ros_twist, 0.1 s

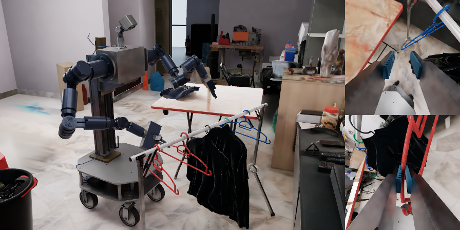R 558 -215 304, 59 59 -55, 11 -73 -67, 7. L 611 324 475, 31 40 -86, 70 -71 -8, 30. Base. Head 17 54. Camera 1382 -1579 1073, -47 81 -34, 86 50 0

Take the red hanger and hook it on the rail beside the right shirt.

right_twist: {linear: {x: 0.002, y: -0.002, z: -0.035}, angular: {x: 0.04, y: 0.00, z: -0.01}}
right_gripper: {position: 0.000}
left_twist: {linear: {x: 0.000, y: 0.000, z: 0.000}, angular: {x: 0.00, y: 0.00, z: 0.00}}
left_gripper: {position: 0.030}
cmd_vel: {linear: {x: 0.000, y: 0.000}, angular: {z: 0.00}}
head: {pan: 0.00, tilt: 0.00}
